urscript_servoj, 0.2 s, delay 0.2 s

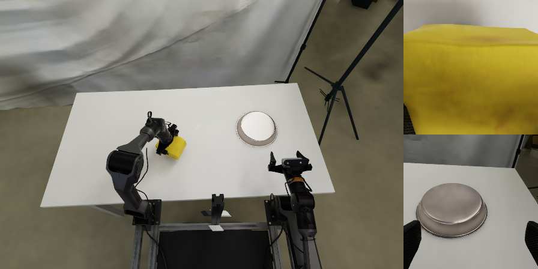R joints -4 14 -11 0 24 -5, 188 -310 211, 93 -5 -35, -3 -100 7, 99. L joints -14 104 -62 -9 50 -71, 318 194 74, 5 -13 -99, 88 -47 11, 88. Camera -148 36 1037, 47 0 -88, -3 -100 -2
servoj([-0.0752, 0.2389, -0.2007, -0.0041, 0.4223, -0.0861]) # right
rq_move(1) # right
servoj([-0.2383, 1.8155, -1.0875, -0.1557, 0.8793, -1.2385]) # left
rq_move(30) # left

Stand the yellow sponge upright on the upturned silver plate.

rq_move(0) # right
servoj([-0.4079, 1.9013, -1.2793, -0.0921, 0.5616, -0.9564]) # left
rq_move(134) # left
